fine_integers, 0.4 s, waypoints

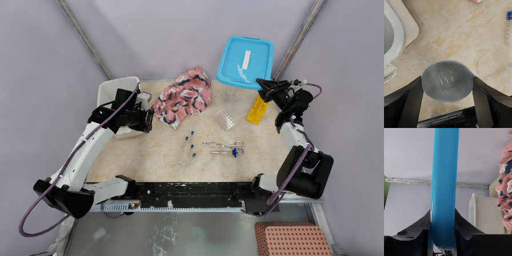R 409 -300 330, 91 41 8, 8 2 -100, 17. L 262 217 224, 53 -17 -83, -34 -94 -2, 59. Camera -108 -23 859, 48 3 -87, 0 -100 -3
40880,-29964,33030,-13212,8408,-9270,1669,26241,21678,22440,28912,-5109,8763,5931

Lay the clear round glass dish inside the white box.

40880,-29964,33034,-13188,8388,-9281,0,35032,31804,25003,29998,-658,8212,1846
